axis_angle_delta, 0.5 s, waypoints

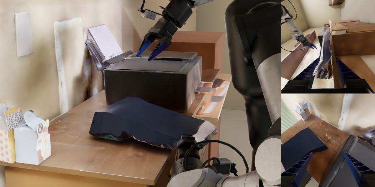R 399 -306 213, 56 43 -71, 61 -79 0, 103. L 197 22 15, 21 -98 3, 9 -1 -100, 61. Camera 26 1054 424, 26 -93 -24, -96 -27 0

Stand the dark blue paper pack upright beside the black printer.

right position: -0.1 0.0 0.0
left position: 0.0 -0.4 0.3; rotation: -0.68 -0.45 -0.58 0.7; gripper: 0.0
